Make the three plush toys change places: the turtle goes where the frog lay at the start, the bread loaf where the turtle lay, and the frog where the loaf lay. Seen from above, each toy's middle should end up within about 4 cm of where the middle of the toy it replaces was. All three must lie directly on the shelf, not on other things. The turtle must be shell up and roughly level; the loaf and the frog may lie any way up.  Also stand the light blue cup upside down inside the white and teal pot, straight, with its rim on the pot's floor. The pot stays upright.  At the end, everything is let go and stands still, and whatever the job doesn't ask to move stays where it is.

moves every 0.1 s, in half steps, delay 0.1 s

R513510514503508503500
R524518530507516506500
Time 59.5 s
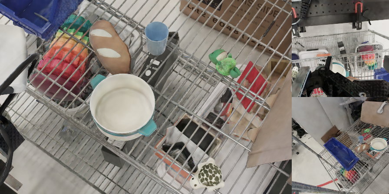C565 R444650311494600507423490563088e390541211

R541532545510530509500
R553544555513542514500
R561550562513548519489
R568554566514552523489
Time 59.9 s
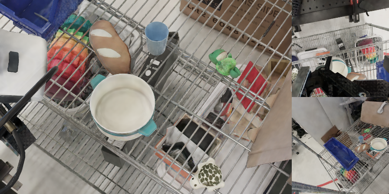C565 R448654316492599514432484571088e394540216

R572554567514552525491
R573554570512552524500
R573554570511552526500
R571554571511552526500
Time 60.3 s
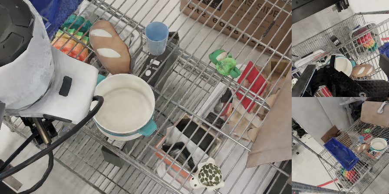C565 R457662324485596524454472584077e403539228

R573554571510552528500
R573554571510550528500
R575556572510548530500
R575556572510548530500
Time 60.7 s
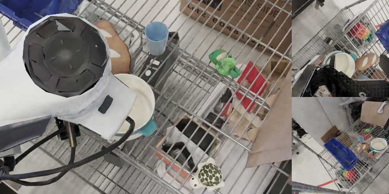C565 R465670332479592534481462591078e412541240

R577558573510546530500
R577558573509546532500
R575556572509544534500
R572554573510542538500
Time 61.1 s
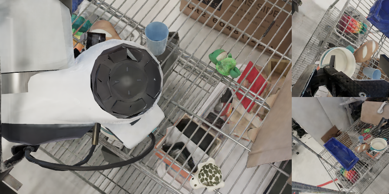C565 R474678341476587543508458590078e422546252

R570552575509542540500
R570552575510542543500
R570552575510542545500
R569554577510542545500
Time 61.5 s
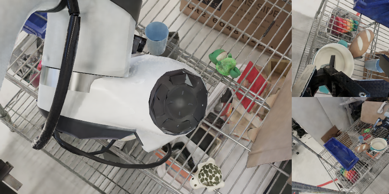C565 R483686348472581551534458584078e432554262

R569554579507542546500
R568552581507540548500
R568552581509538548500
R570550581508538550500
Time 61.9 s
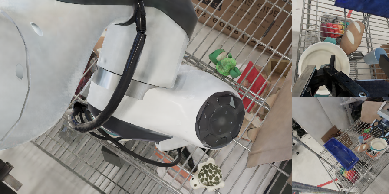C565 R492694357467574559558466574078e442564269

R569550579508536550500
R566548574507534548500
R555536562508526538500
R546530557507522533500
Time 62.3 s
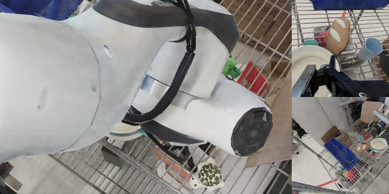C565 R500702365463566566575479563078e452576273

R539520551506518531500
R536514548506516529500
R532510541507516525500
R529508536506514523500
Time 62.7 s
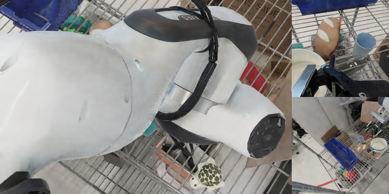C565 R505706370461561569582488556078e457585275

R521504529505510518500
R519502527505510518500
R518502524507510519500
R517504522506510521500
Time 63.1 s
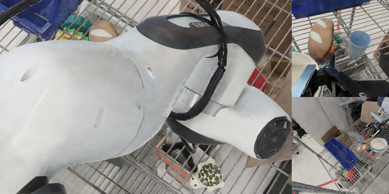C565 R507709372461558571585493553078e459590276

R517506520506510521500
R516502517505508518500
R512498516506506514500
R510494515505506510500
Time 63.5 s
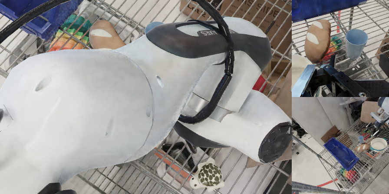C565 R509711373460556572587498550078e460593276

R506490514505504510500
R504488514506504508500
R504488514506504508500
R505492510504502507500
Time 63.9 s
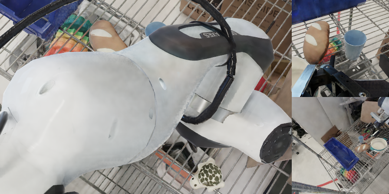C565 R509710374460555573587499549078e461594276

R505496506503502505500
hold
hold
hold
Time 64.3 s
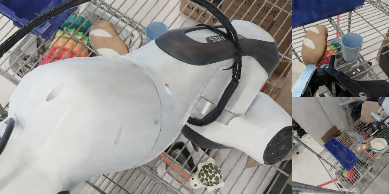C565 R510709375459552575588500548078e462595275

hold
hold
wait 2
R490518520
R479536542
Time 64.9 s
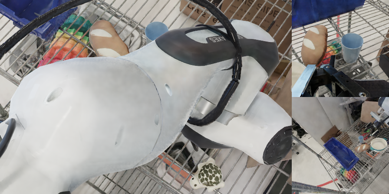C565 R510709375459552575588500548078e462596276

R477544550
R475552555
R480554553
R486546546
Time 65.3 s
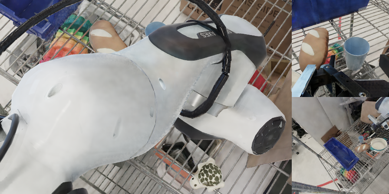C565 R505713381457551575587501549078e461600278

R493540539497502495500
R496532534497504495500
R500528527497504495500
R498524522497504495500
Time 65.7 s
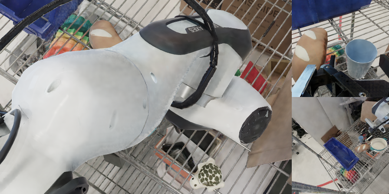C565 R502718386457551575587501549078e461605281

R497524518497504495500
R500520515497502495500
R502516507497502495500
R503512503497502495500
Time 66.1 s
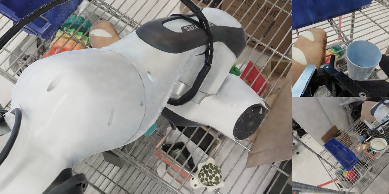C565 R500720388457550575587501549078e460607282

R506508495497502495500
R507506492497502495500
R506506493497502495460
R508506494497502495460
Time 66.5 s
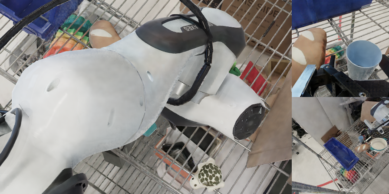C565 R500720389457550575587501549077e460607282

R508506494497502495460
R506506495497502495460
R506506495497502495460
R506506495497502495460
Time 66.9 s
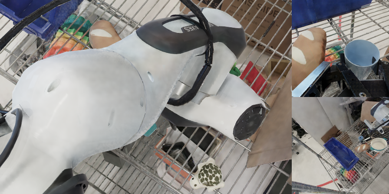C565 R501720388457550575587501549046e460607282

R506506495497502495460
R504506495497502495460
R502506494497502497460
R499506496
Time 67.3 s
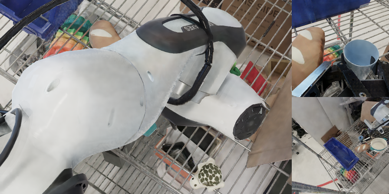C565 R501720389458551575588501548044e460607282

R498506493
R498506493
R498506493
R496506493
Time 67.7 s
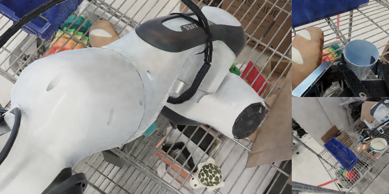C565 R502720389459552575588500548044e460607282

R496506493
R493506494
R491488487494500498490
R489470482490500499490
R493458475477500500490
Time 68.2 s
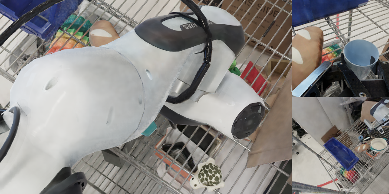C565 R502720388460553575588500547044e460605282

R495446467466502501490
R502442457456502500490
R506442450451504498490
R513452443446506499490
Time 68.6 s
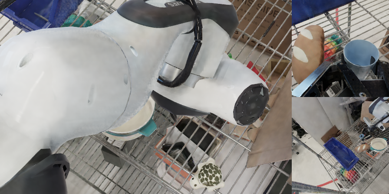C565 R504716384463564567590505544044e456598283

R516462440444508498490
R519474437444508498490
R519482435445510496490
R518486432445510496490
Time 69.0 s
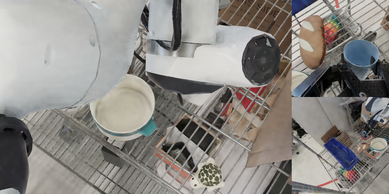C565 R509711376469581550592513537044e450591285

R516488432445512496490
R514486431445512496490
R514484431445512496490
R514482431445512496490
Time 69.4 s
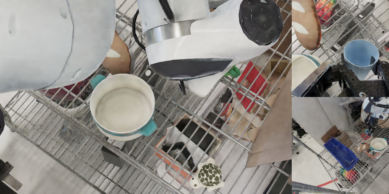C565 R514711367477593529595515527044e445589288

R518482432445512496490
R521482435445514494490
R527488437444514492490
R532500441443514489490
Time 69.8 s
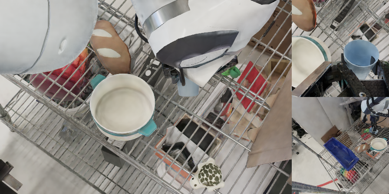C565 R517709357483598507597516515044e441589291

R535510446443514487490
R535526452442514485490
R536538456442514483490
R530548467445512482490
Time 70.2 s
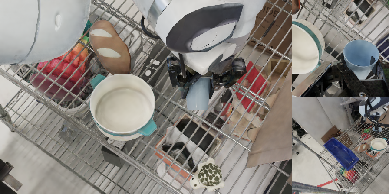C565 R522710348489598485599512504044e439595294

R524554476447512480490
R517540486460508486490
R511534493468504488490
R508528494473504492490
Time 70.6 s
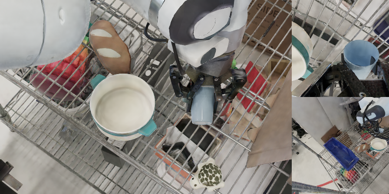C565 R525717344495594467600504497044e440607297

R506514495478502496490
R505514497482502497490
R506512495488502499490
R504512495490502499490
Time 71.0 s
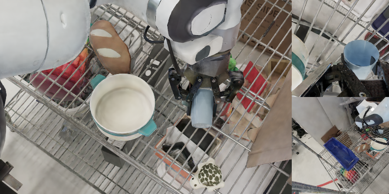C565 R525722344498592461600500496044e441614298

R502510492489500501490
R498508491491500502490
R495508490491500502490
R491508489491500502490
